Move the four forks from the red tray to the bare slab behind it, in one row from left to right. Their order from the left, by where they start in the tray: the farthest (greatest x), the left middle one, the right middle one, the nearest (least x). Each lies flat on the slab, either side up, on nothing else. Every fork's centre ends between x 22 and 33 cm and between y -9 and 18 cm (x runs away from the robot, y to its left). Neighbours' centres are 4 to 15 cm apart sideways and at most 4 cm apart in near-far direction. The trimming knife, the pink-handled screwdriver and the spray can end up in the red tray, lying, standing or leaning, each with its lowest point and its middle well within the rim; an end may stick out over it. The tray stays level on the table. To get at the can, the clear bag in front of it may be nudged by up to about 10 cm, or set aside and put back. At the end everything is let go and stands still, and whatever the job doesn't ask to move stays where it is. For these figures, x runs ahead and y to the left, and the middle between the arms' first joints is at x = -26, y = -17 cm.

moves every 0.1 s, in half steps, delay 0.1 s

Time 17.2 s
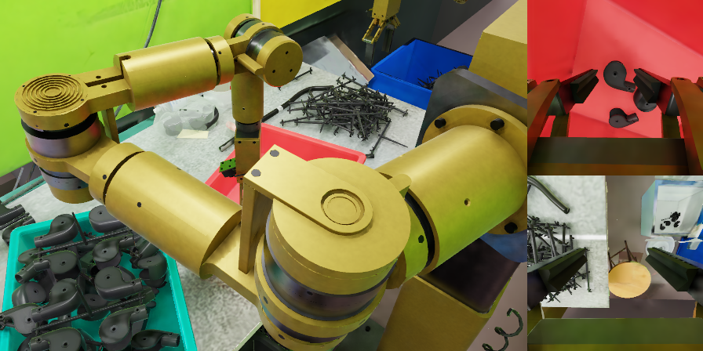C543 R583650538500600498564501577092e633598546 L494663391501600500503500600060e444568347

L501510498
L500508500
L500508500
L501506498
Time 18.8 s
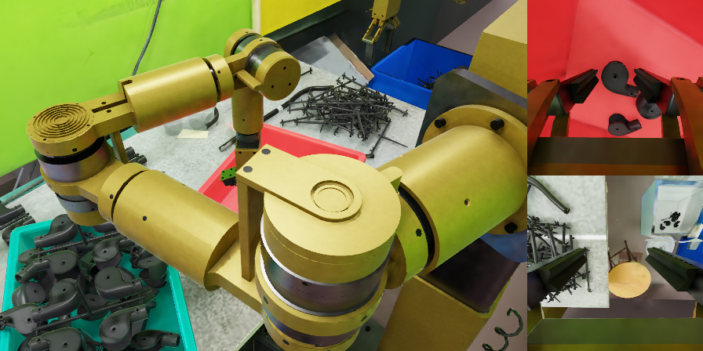C543 R583650538500600498564501577092e633598546 L494667391501600500503500600060e444577347

Le502510504
Le502510504
hold
hold
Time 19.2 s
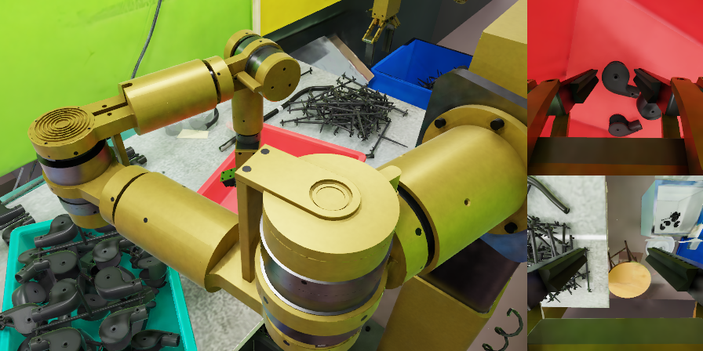C543 R583650538500600498564501577092e633598546 L494668391501600500503500600060e444578347

hold
L500500500499502502460
L500500500499502502460
L500500500500500500460
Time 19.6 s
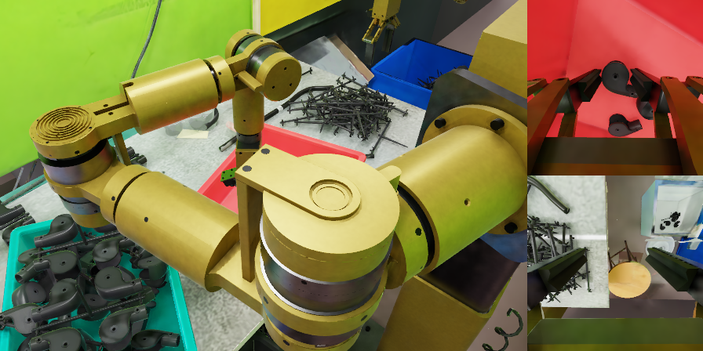C543 R583650538500600498564501577092e633598546 L495667391501600500503500600039e444578347

L500500500500500500463
L500500500500500500463
L500500500500500500463
L500488500
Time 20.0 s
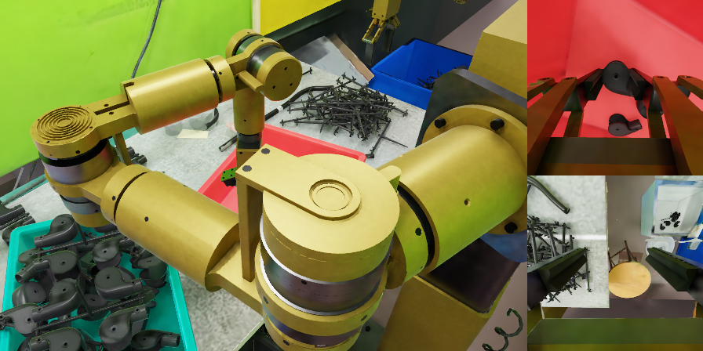C543 R583650538500600498564501577092e633598546 L495667391501600500503500600039e444577347

L500476500
L499472502
L498470503
L499482502
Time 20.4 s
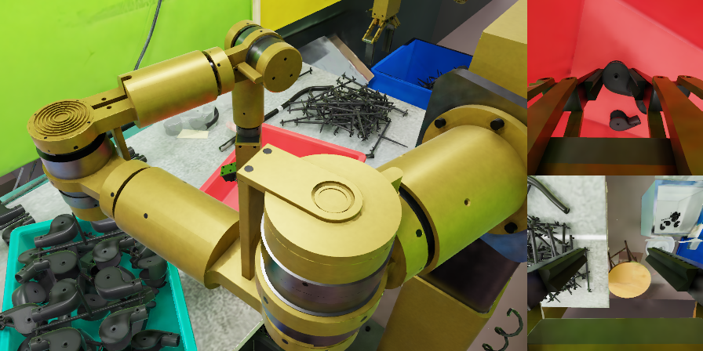C543 R583650538500600498564501577092e633598546 L494663391501600499503501600039e444576348

L501494503e502506501
Le502510501
hold
hold
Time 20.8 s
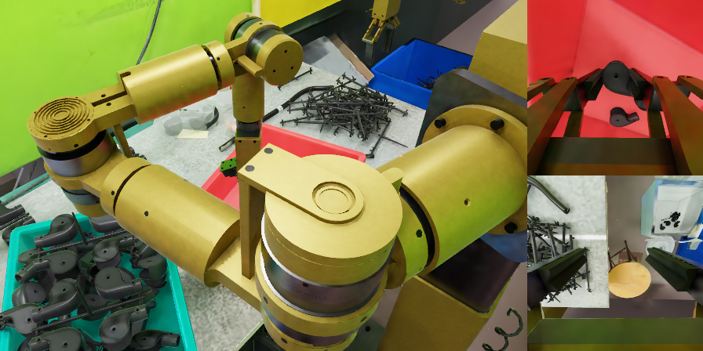C543 R583650538500600498564501577092e633598546 L495662391501600500503500600039e444575348

hold
L493494503e500492500
L478478513499504502490e500470500
L460454528498506503490e503442502
L450432540498506503490e507420500
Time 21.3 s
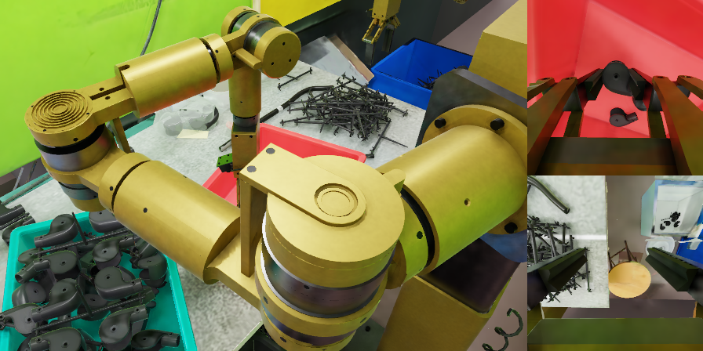C543 R583650538500600498564501577092e633598546 L491657393500600498506502600039e445569348

L448414548502506501490e510406494
L450402552505504499490e512406488
L459402550508502498490e514416485
L470414543508502498490e515430486
